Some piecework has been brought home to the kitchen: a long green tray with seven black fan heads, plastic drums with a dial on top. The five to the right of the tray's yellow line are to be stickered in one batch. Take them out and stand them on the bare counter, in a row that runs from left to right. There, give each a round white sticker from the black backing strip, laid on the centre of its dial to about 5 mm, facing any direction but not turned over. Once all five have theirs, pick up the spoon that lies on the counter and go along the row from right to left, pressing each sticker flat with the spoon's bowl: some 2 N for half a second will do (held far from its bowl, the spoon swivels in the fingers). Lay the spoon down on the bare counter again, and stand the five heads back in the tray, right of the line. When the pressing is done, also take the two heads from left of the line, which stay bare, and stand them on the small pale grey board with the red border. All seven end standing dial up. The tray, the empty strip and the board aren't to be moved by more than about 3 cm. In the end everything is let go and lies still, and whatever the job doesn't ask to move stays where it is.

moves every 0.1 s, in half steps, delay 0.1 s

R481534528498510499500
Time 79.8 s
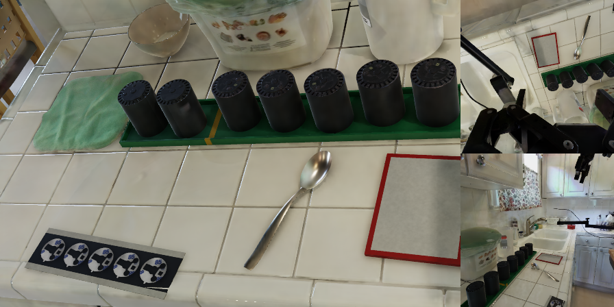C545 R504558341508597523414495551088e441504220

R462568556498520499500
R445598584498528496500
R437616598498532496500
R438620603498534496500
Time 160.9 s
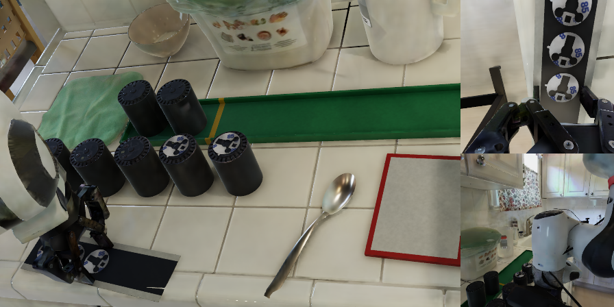C545 R397679379500600500535501594056e427522318

R495502506
R496502502
hold
hold
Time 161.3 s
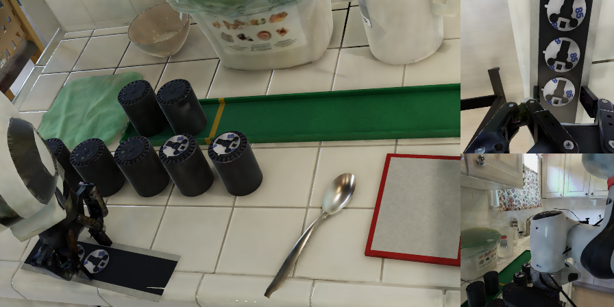C545 R396679380500600500536500593056e427522318

hold
hold
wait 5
R502498497500500500460
R501498498500500500460
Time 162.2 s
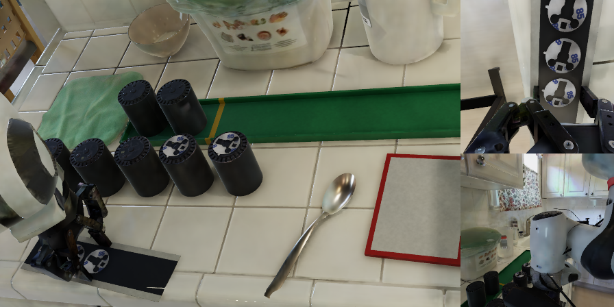C545 R396680380500600500536500593054e427523318

R501498498500500500460
R504500498500500500460
R504502498500500500463
R504502498500500500463
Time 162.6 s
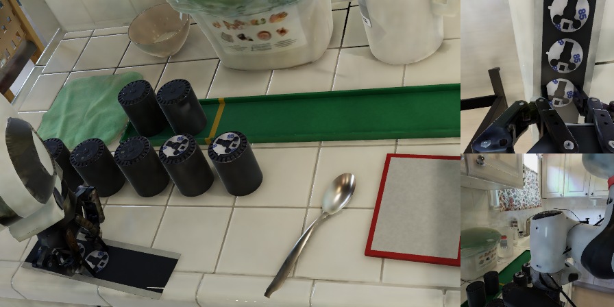C545 R395679380500600500536500593038e427522318

R504462498500500500463
R504422498
R504376498
R505340496
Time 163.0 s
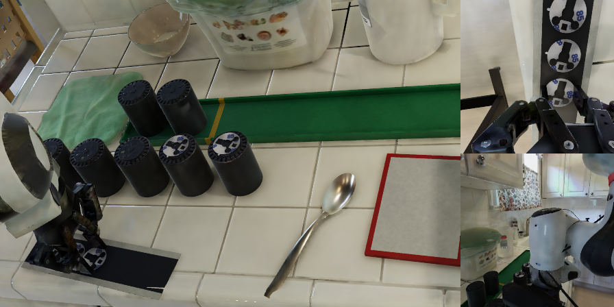C545 R395676380500600500536500593038e428520316

R523344516
R540362533
R554406552
R560444567
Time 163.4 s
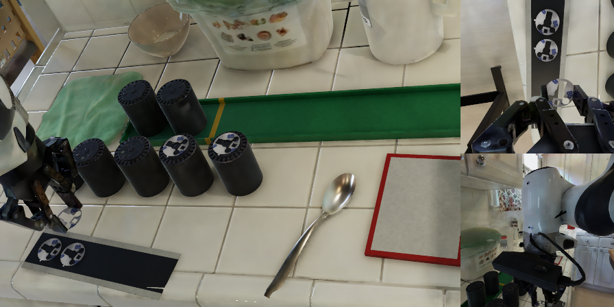C545 R396655385500600500537500593038e433510308

R555472573
R549490581
R544500587
R539506591
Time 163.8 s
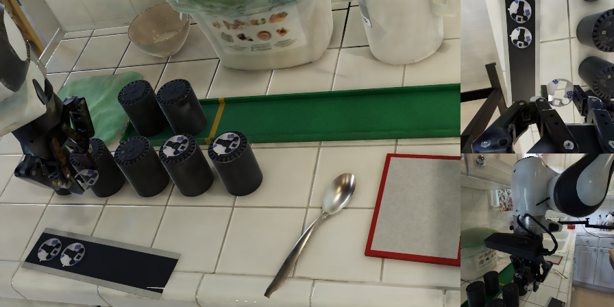C545 R405649394500600501538499593038e437509308

R539512593
R534516590
R529518580
R522518570
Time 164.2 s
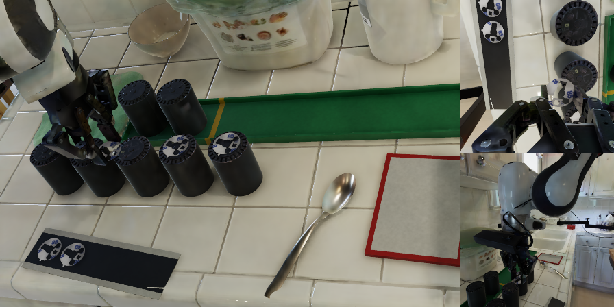C545 R412649406501600501538499593038e438513314

R512514553
R503520535
R497524523
R493526515
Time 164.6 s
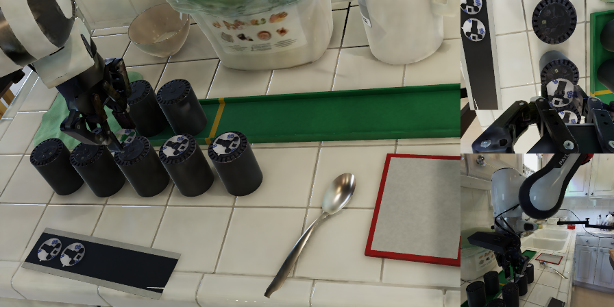C545 R415651412501600500537499593038e439517318

R495522514
R493520515
R493520515
R492518517
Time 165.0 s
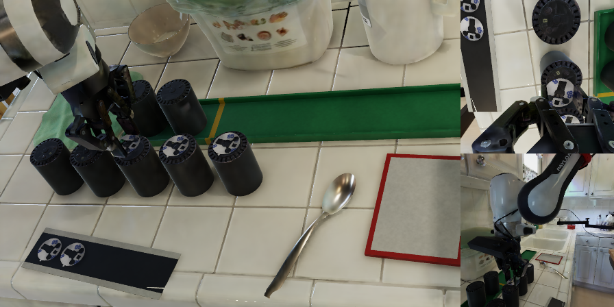C545 R415655412502600499537500593038e438519320

R492518517
R492518517504498505490
R491514518504498505490
R491510518504498505490
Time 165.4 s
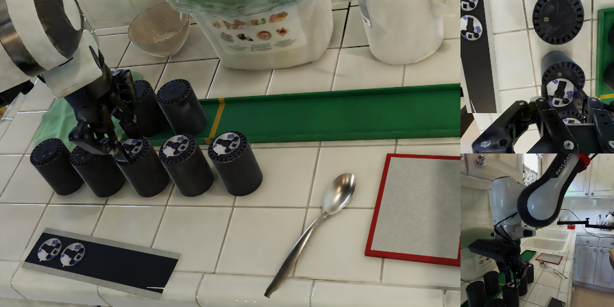C545 R416657411502600498537501593038e438520321

R491506518504498505490
R491504518504498505490
R492504517504498505490
R493504515
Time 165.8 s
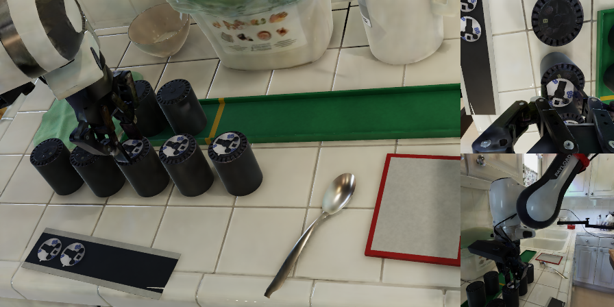C545 R415657412501600499537501593038e438520321

R497504510
R501502506
R500500503
hold
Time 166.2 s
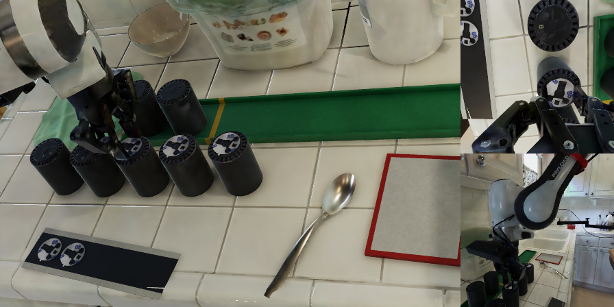C545 R414658414500600500536500593038e437521322

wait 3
R500504497
R500508497
R500508497
R500506497
R498504499500500500518
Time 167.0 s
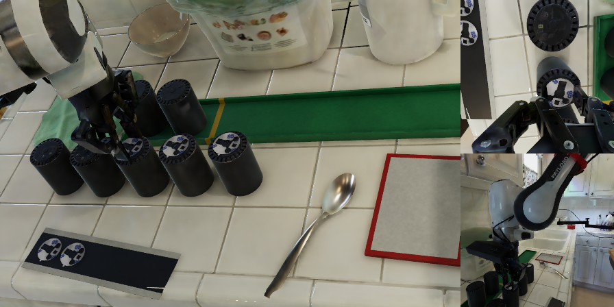C545 R415658414500600500536500593038e437521322

R498500499500500500518
R498500499500500500518
R498498499500500500511
R498482499
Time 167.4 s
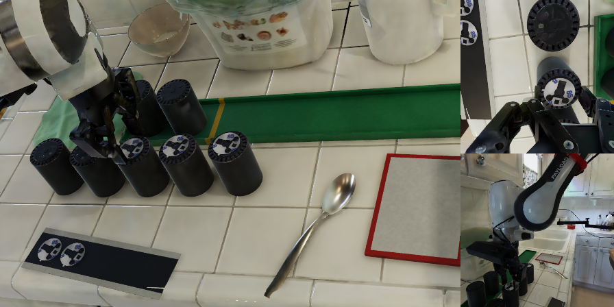C545 R415659414500600500536500593055e437521322

R498466499
R477464477
R458464453
R453468440
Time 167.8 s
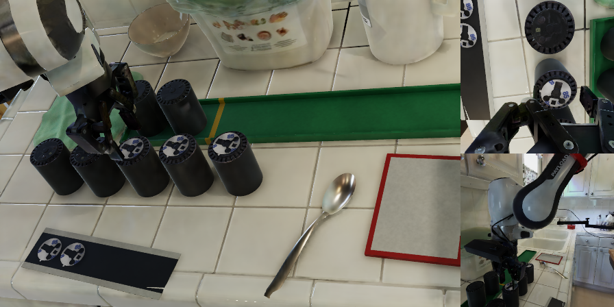C545 R413657415499600501536499593056e437521321

R444476422
R443480413
R443484410
R441486409
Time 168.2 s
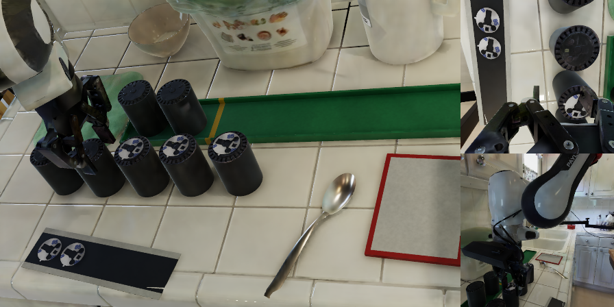C545 R404655407499600500534500594056e434518318

R441486409
R442486412
R442492412
R442498412
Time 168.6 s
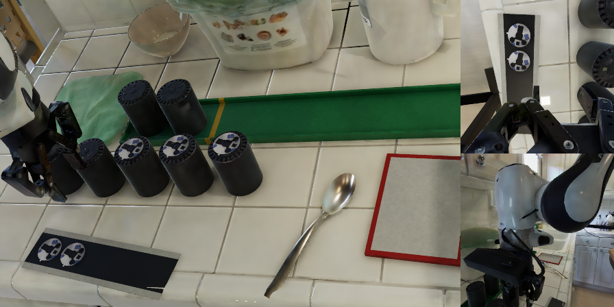C545 R393655397499600499535501594056e430516313

R445502414
R466530436
R486554456
R502556474
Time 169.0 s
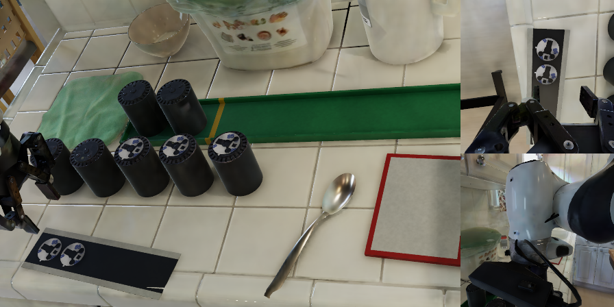C545 R384659387499600499535501594056e426516311

R508568486
R505568491
R502564494
R498554496
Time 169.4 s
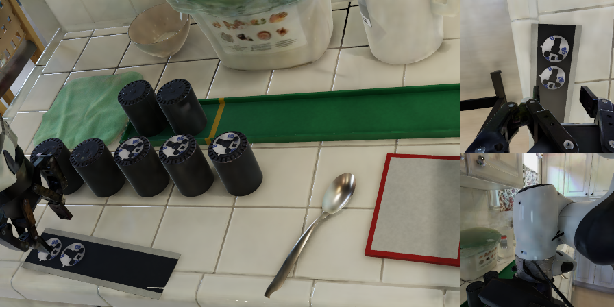C545 R385668385500600500535500594056e424519313

R494536498
R493528499
R492524501
R490522500
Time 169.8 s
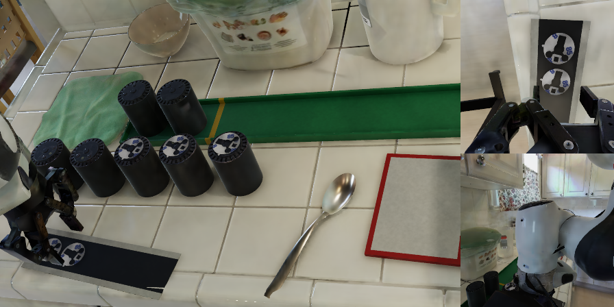C545 R386674385500600500535500594056e423523316

R491522498
R491522498
R491518498
R491516498
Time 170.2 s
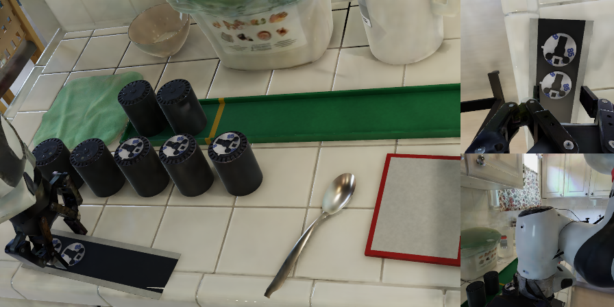C545 R386677385501600500535500594056e422525317

R490518497
R490514497
R490510497
R490504497
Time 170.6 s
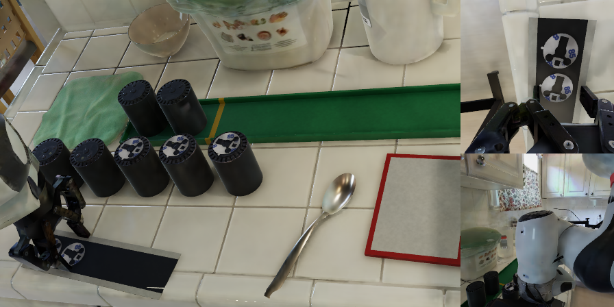C545 R386679385501600500535500594056e421526318

R490502497
R492500497
R495500496
hold
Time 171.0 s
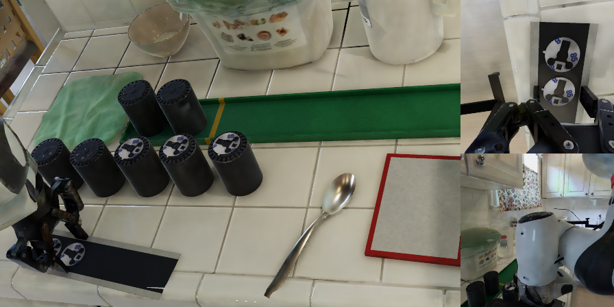C545 R385679385500600500536500593056e421527318

hold
hold
hold
hold
